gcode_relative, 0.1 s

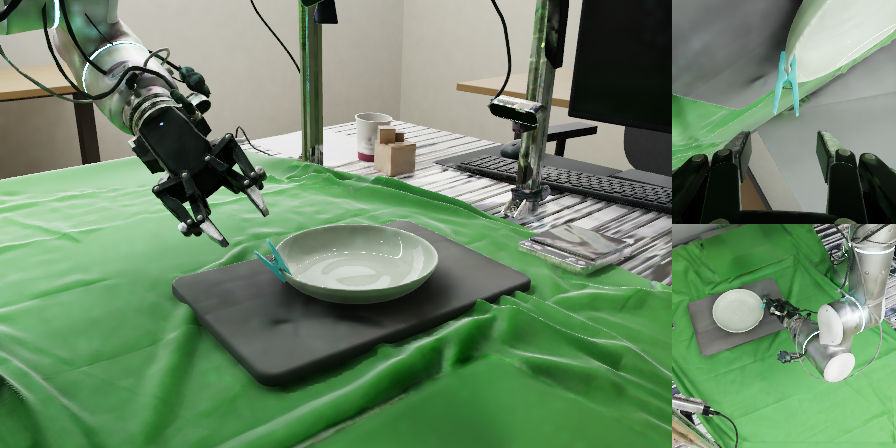R 371 5 105, 2 -91 -42, 83 -22 51, 46. Camera 17 -576 362, 60 71 -36, 76 -64 0

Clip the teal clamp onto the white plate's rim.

G91 G1 X-0.7 Y5.6 Z16.0 A0.0 B0.0 C0.0 S45.9
